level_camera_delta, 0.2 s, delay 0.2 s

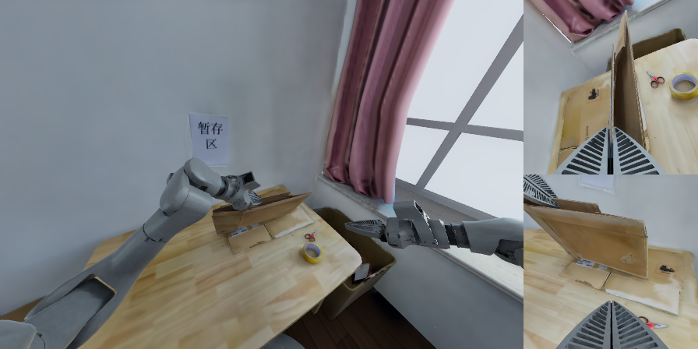R 339 451 392, -65 52 56, 66 1 75, 0. L -10 406 490, 47 68 57, 32 46 -82, 2. Base. Camera 762, 0 49 87, 100 0 0

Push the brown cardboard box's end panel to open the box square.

R483502522497479498500 L475464475481505494498 B500500500
